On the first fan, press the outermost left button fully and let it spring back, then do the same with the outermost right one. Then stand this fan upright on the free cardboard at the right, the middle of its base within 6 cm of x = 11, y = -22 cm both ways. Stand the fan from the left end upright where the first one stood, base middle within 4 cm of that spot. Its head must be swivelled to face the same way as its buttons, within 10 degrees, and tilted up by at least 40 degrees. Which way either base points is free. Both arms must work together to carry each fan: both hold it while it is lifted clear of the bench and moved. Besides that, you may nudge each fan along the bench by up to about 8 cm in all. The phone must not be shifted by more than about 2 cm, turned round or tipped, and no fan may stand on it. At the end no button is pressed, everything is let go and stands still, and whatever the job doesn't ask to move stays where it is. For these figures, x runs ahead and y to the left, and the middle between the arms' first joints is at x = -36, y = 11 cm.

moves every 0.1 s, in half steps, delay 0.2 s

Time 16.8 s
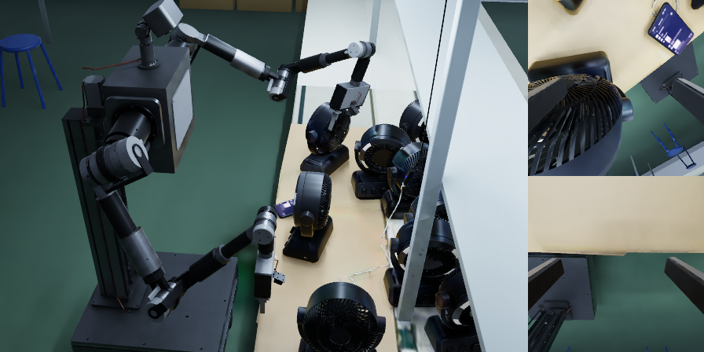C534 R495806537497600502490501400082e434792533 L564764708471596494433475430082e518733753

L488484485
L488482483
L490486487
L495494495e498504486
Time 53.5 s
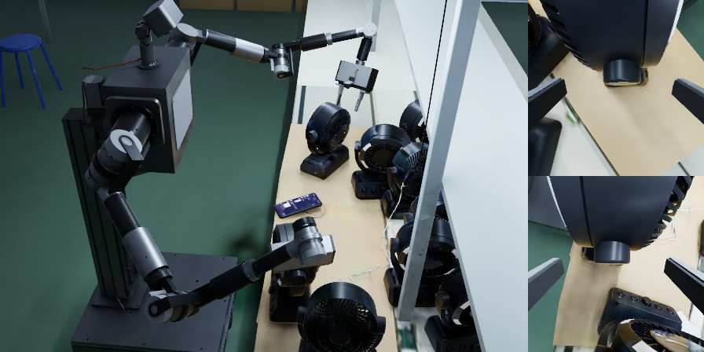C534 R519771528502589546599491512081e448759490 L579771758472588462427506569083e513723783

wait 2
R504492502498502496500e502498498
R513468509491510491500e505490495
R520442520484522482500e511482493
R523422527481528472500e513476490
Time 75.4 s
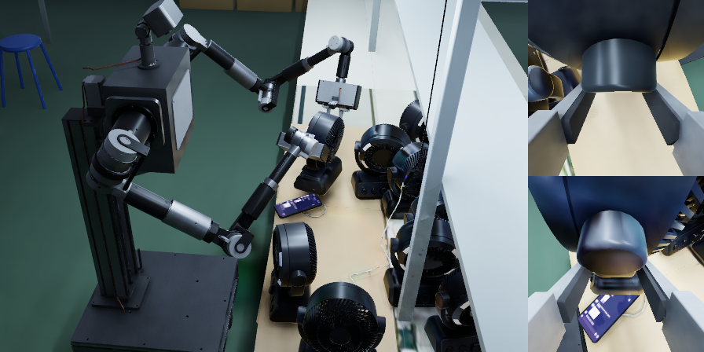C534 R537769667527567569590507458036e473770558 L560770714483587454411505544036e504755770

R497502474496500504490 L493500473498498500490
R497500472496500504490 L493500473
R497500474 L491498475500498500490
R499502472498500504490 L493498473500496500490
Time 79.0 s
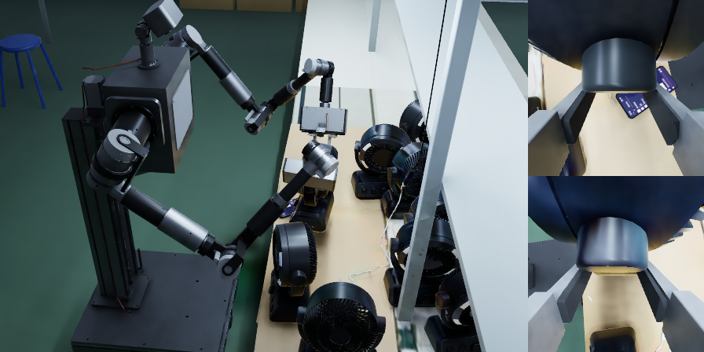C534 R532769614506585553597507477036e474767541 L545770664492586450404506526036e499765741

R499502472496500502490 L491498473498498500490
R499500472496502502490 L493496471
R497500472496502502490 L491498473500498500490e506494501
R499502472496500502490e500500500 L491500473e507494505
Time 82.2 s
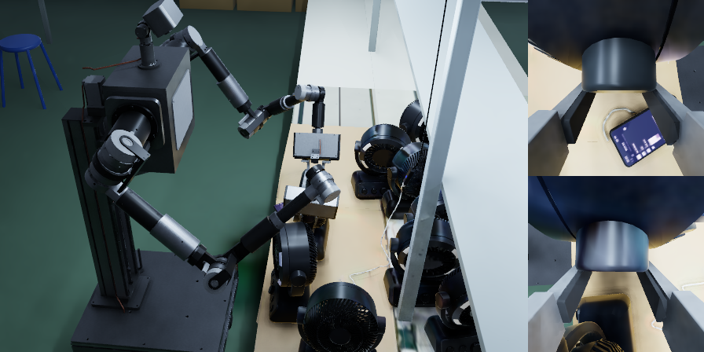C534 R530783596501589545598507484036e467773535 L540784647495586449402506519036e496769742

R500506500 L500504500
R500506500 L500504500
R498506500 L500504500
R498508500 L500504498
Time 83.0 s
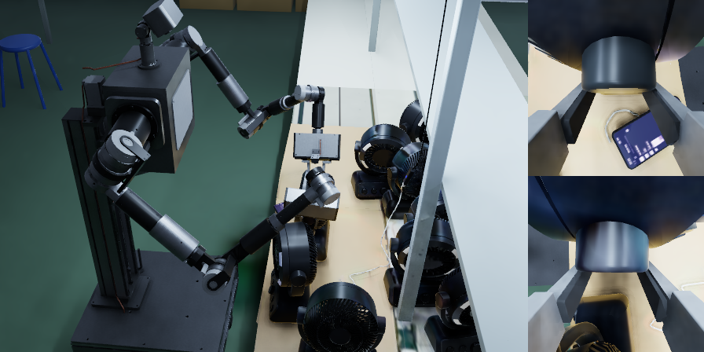C534 R530784595501589545598507483036e466773535 L540784646496585448402507520036e496770742

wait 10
R498502502498504504519 L498502500500500502519
R498502502498504504519 L500502500500500502519
R498504502500500500510 L500502500500500500511
hold
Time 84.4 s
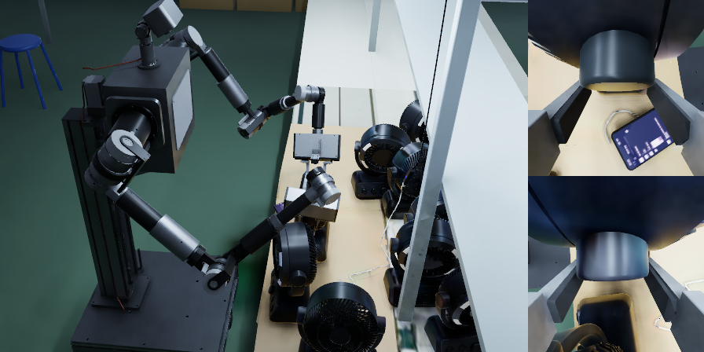C534 R530785595501590545598509480050e466773535 L540785646495585447402507520050e496770742

hold
hold
hold
R500488498 L500488502500500500527
R500476498500500496500 L500478504500500500527
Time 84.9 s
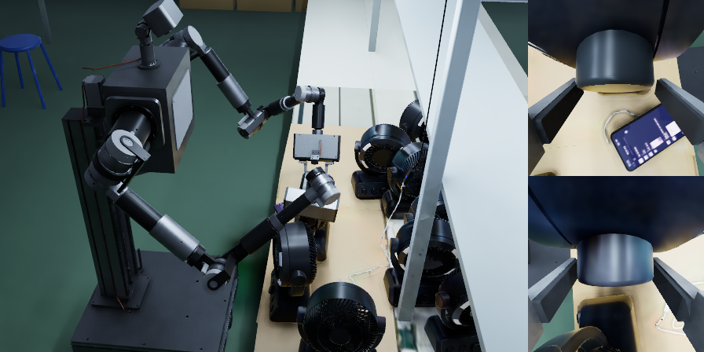C534 R530785596500589545598509480054e466773535 L540785646495585448402506520056e496770742

R502470498 L503476506500500500505
R500474498500500496500 L503478506
R500474500499500494500 L503476506
R498474498 L501476506
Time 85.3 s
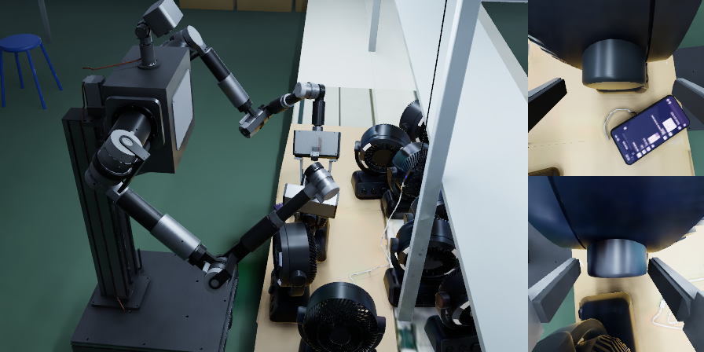C534 R530781595502590544598507480054e468772535 L540782647494585448402506521083e497768742

R498472498500500496500 L503474506
R498474500499500494500 L503476506
R492478503497500494460 L502478504
R487478506497500494460 L500480504
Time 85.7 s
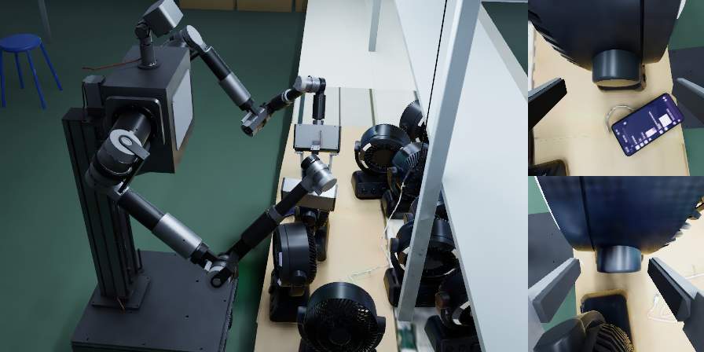C534 R530775595506590544598503480054e469770535 L540777648494585448402506521083e499766742

R485478508499500494472 L501478506
R487482506499500494482 L503480506
R485486508499500494500 L502486504
R481486512499500494500e494510517 L500488502
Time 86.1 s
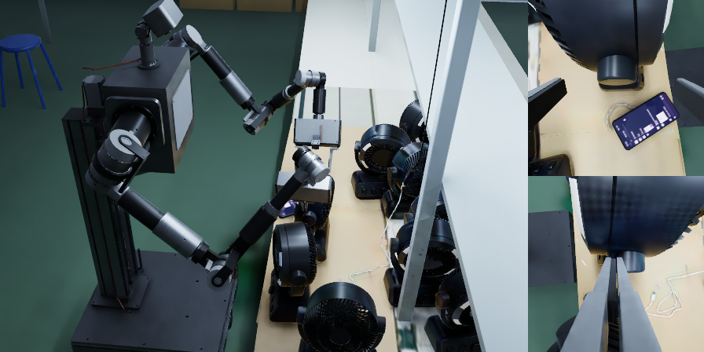C534 R527771596510590542598499480000e470770535 L540772649494585448402506521083e500764741

R480486514499500492500e494510519 L500488502
R482488514499500494500 L502488504
R484492516499500494500 L502492502
R484492520499500494500 L500496500
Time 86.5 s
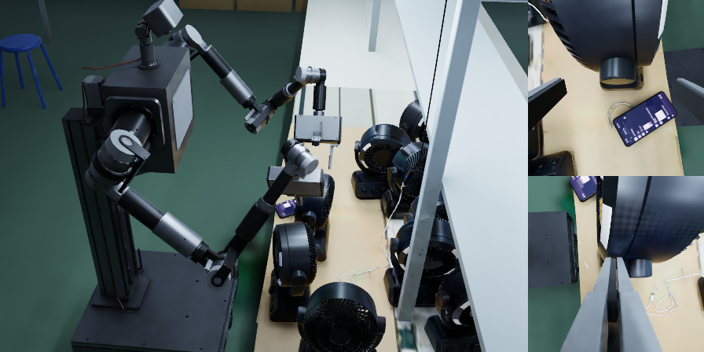C534 R523767598514590542598494481000e469771538 L540769650494585448402506521083e501763741

R482494520500500496500 L500498502
R484494520499500494500 L500496502
R491494523
R495496527500500498500
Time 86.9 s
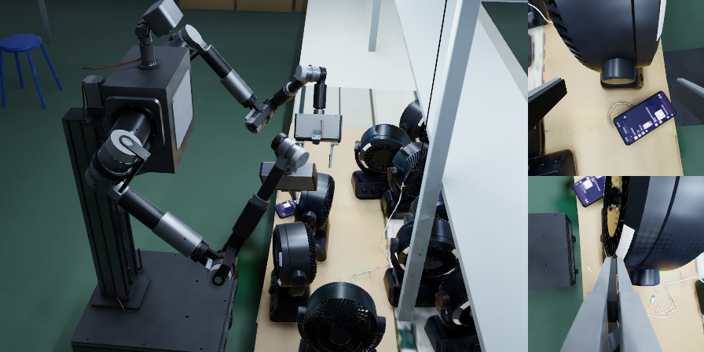C534 R519765602518589541598489481000e469772540 L540768650494585448402506521083e502762741

R495496527500500496500
R495496525
R499498524
R505498528
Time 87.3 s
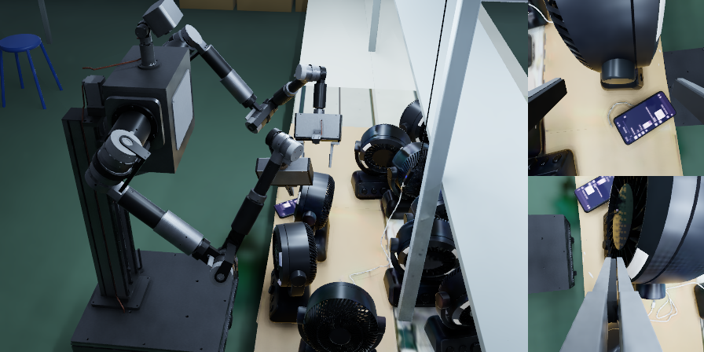C534 R518765608520589541597487481000e470772544 L540768650495585448402506520083e502762741

R507498527
R505498526
R505498526
R507498525
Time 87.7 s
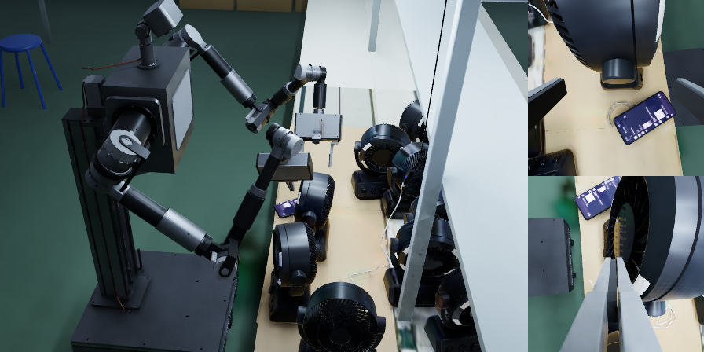C534 R519764613520589541597487481000e471771547 L540768650495585448402506520083e502762741

R507498527
R507498525e503498530
R511498523e503496530
R513494525
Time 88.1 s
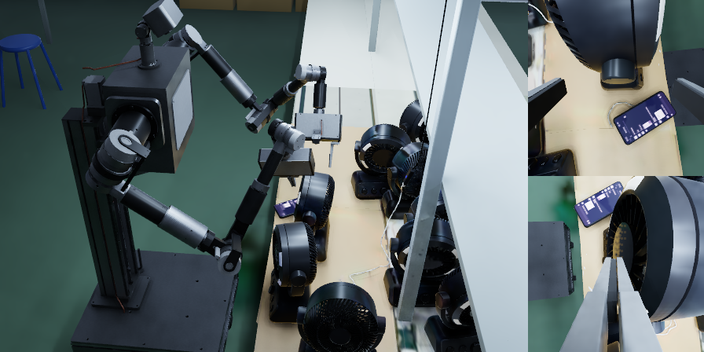C534 R520764619520589541597486481000e472770551 L540768650495585448402506520083e502762741

R513496523
R512496521
R517496508
R524492499
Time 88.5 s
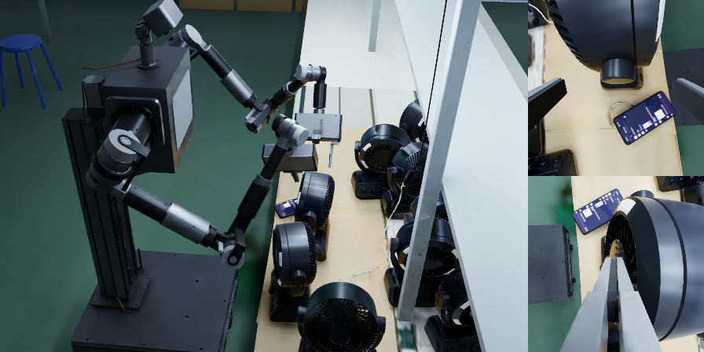C534 R523763623520589541597487481000e474769555 L540768650495585448402506520083e502762741

R526490497
R524492495e506492513
R526492495e506492515
R526490497
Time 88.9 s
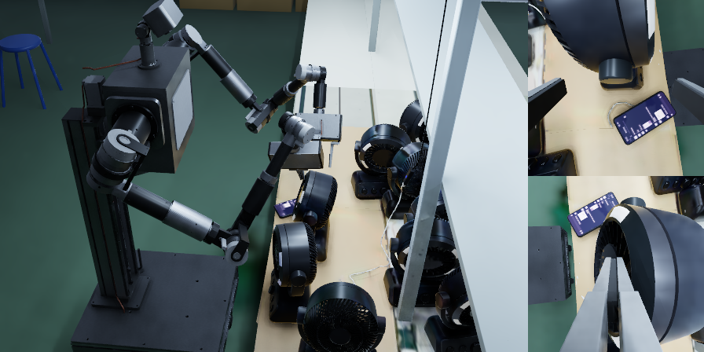C534 R529761623521589541597486481000e476766556 L540768650495585448402506520083e502762741

R526494495
R524494495
R524496495
R528498495e503494512
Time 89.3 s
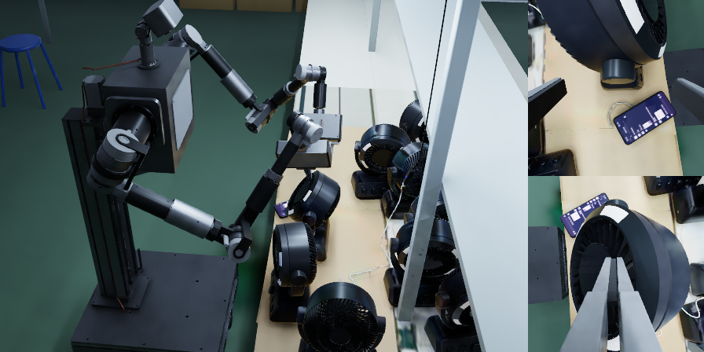C534 R534760623520589541597487481000e478764558 L540768650495585448402506520083e502762741

R527498493e504494516
R524498497
R512500499
hold
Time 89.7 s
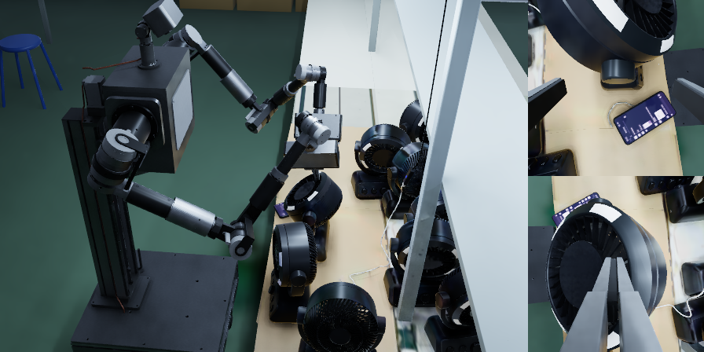C534 R539760621520589541597487481000e479762559 L540768650495585448402506520083e502762741

R494492501
R490482503
R490480503
R492484503
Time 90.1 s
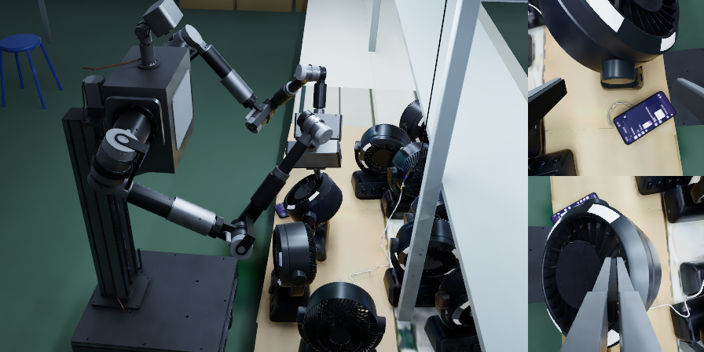C534 R540759621520589541597487481000e480761559 L540768650495585448402506520083e502762741

R494486503500500498540e500498520
R496486500500500498540e499498522
R495486505500500500540
R494488503500500500540
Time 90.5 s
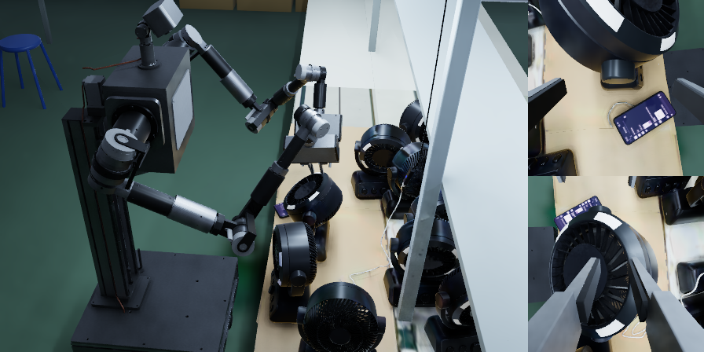C534 R538755622521589540597486481031e480760562 L540768650495585448402506520083e502762741

R496488500500500500524
R498490500500500500506
R498492502
R498494500
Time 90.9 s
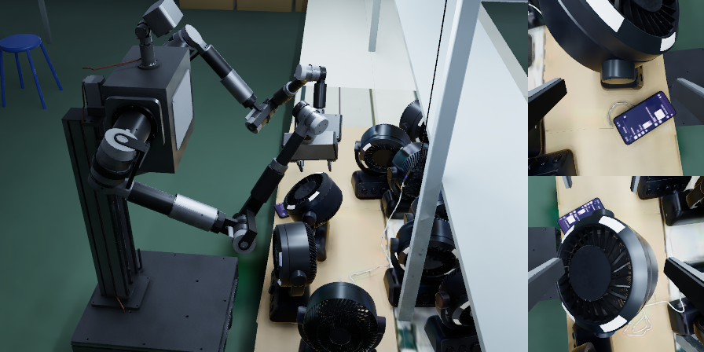C534 R537753622521589540597486481081e481759563 L540768650495585448402506520083e502762741

R498492500
R498492500e500498514
R500494500e498498516
R498494502
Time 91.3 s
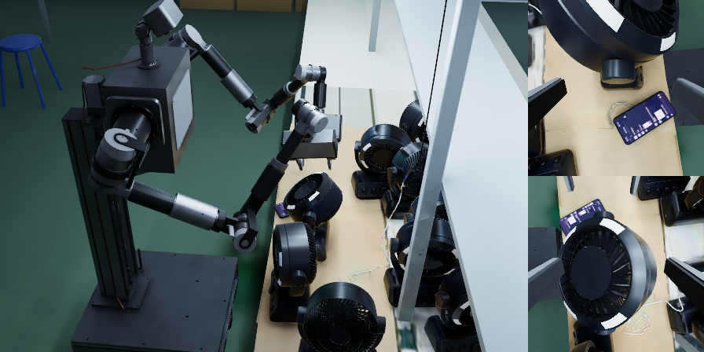C534 R537751622521589540597486481081e481758564 L540768650495585448402506520083e502762741

R498494502
R500494502
R500496500
R498496500
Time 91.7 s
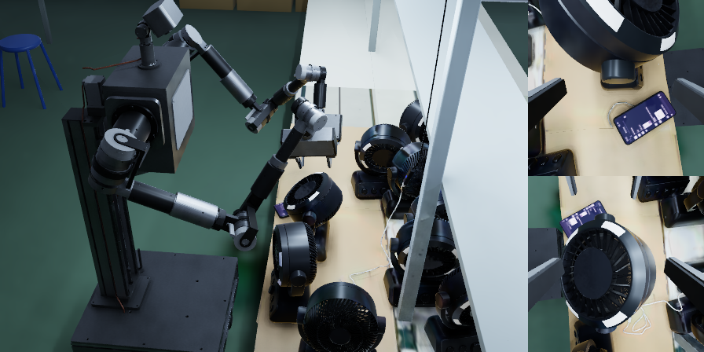C534 R536750622521589540597486481081e481758566 L540768650495585448402506520083e502762741

R498496500
R500496500
R500496500
R498494500
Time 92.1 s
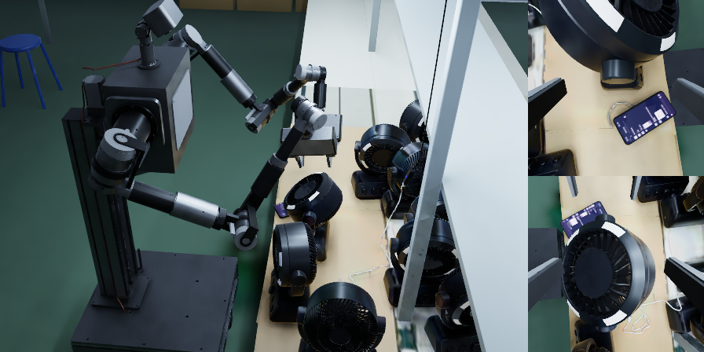C534 R536749622521589540597486481081e482757566 L540768650495585448402506520083e502762741

R498494500
R500496502
hold
hold
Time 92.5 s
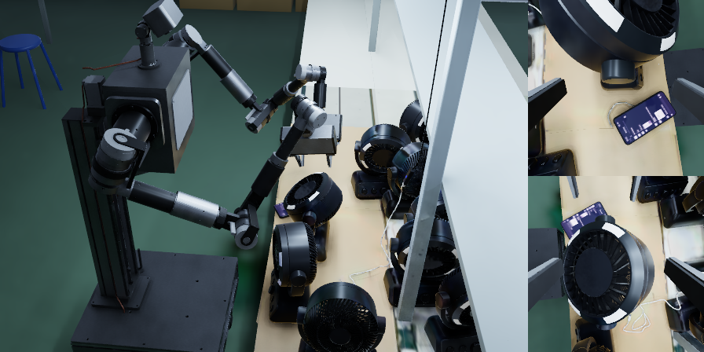C534 R536748622521589540597486481081e482757566 L540768650495585448402506520083e502762741

hold
hold
hold
hold
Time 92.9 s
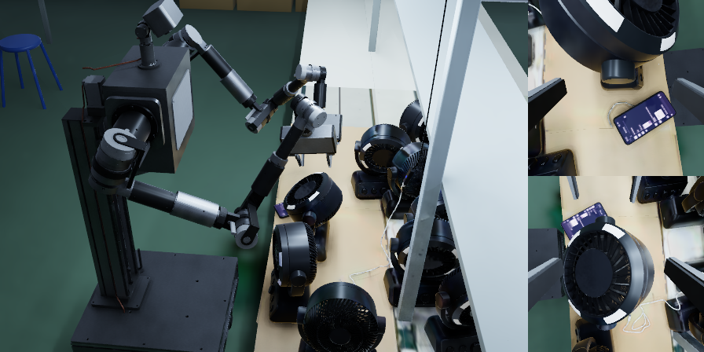C534 R536748622521589540597486481081e482757566 L540768650495585448402506520083e502762741

hold
hold
hold
hold
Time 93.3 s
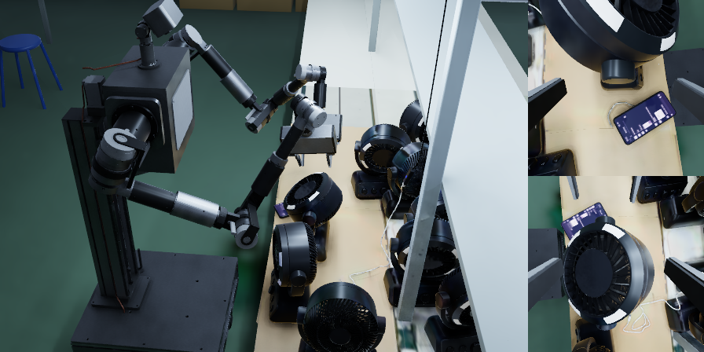C534 R536748622521589540597486481081e482757566 L540768650495585448402506520083e502762741

hold
hold
hold
hold
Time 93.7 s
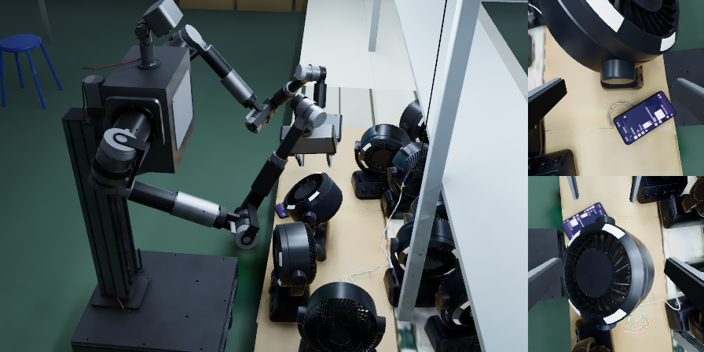C534 R536748622521589540597486481081e482757566 L540768650495585448402506520083e502762741

done
